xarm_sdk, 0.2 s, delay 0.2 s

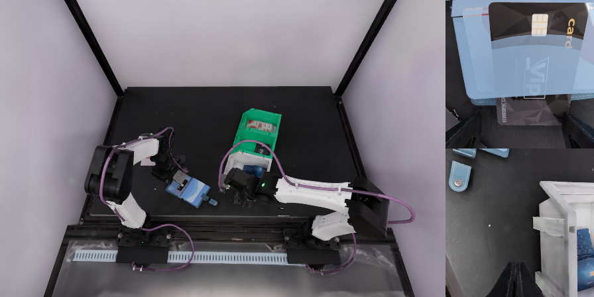R 153 -41 102, 36 27 -89, 91 -30 27, 0. L 253 244 21, -2 -5 -100, -86 51 0, 61. Camera -182 -3 965, 51 3 -86, 2 -100 -2
right.set_servo_cartesian([152.8, -41.0, 102.0, 163.1, -20.8, 77.7])
right.set_gripper_position(0)
left.set_servo_cartesian([253.2, 243.8, 20.9, -179.8, -3.2, -120.8])
left.set_gripper_position(598)

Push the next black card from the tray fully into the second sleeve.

right.set_servo_cartesian([149.0, 8.1, 89.3, 169.8, -42.1, 71.0])
left.set_servo_cartesian([245.8, 245.6, 14.1, -180.5, -3.6, -121.8])
left.set_gripper_position(492)
